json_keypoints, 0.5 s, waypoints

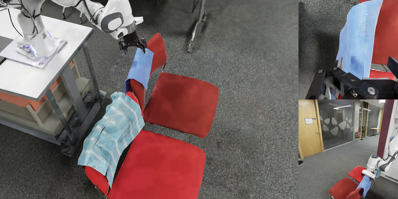R 531 115 804, 20 6 -98, 96 21 21, 88. Camera 938 -782 1705, -21 56 -80, 94 35 0
{"arm": {"points": [507.1, 107.4, 921.2, 479.1, 103.7, 792.7, 582.2, 126.3, 814.9]}}

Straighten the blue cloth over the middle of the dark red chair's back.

{"arm": {"points": [455.1, 85.0, 904.5, 466.4, 75.9, 773.8, 558.3, 100.3, 824.4]}}
